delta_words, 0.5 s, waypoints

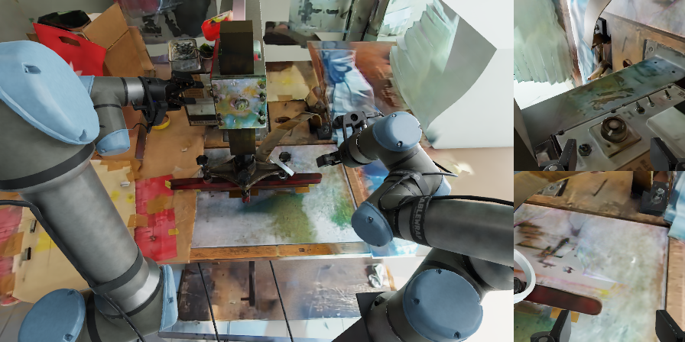R 219 629 542, -14 85 51, 97 1 25, 74. L -190 517 726, 75 41 51, -51 86 5, 65. Camera 764, -1 78 63, 100 1 0

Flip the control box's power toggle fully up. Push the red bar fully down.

R right 1 down 1 tipaway 0 open 13 L left 9 up 9 near 12 tipaway 0 open 22
